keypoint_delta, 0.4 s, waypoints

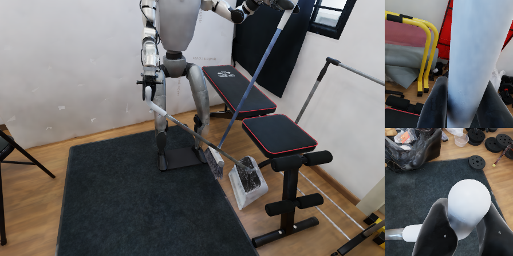R -168 423 724, 0 61 -79, -99 -12 -8, 22. L 372 105 849, 31 17 -94, -89 -28 -34, 26. Camera 1160, 2 62 78, 100 -3 0

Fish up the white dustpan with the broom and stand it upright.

R568449496466497498511498501 L495512536500508505455493484
